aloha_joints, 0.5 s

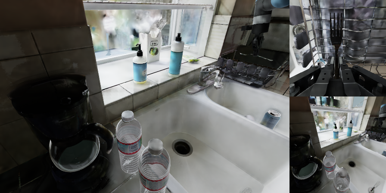R joints -225 -36 34 -76 -98 -44, 628 -481 179, -23 4 -97, -1 -100 -4, 7. Camera 391 557 404, 65 -53 -54, -63 -78 1
[-3.922, -0.634, 0.589, -1.333, -1.708, -0.765, 0.09]

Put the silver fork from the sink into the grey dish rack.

[-3.922, -0.626, 0.590, -1.335, -1.711, -0.766, 0.00]
